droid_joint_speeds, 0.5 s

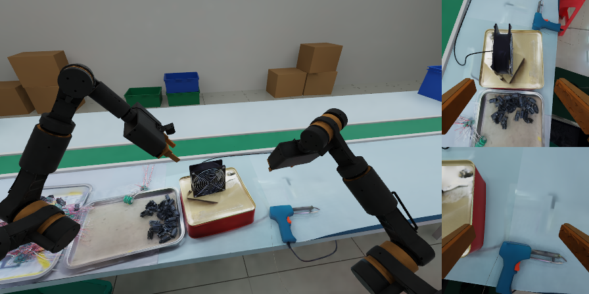R joints 156 -99 54 77 22 -105 -153, 608 -193 185, 49 16 -86, 30 -95 -1, 72. L joints -146 -92 121 -97 -51 106 10, 550 146 286, 20 -55 -81, -94 -34 -1, 67. Base. Camera 55 0 628, 83 2 -55, 2 -100 0

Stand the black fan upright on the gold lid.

done
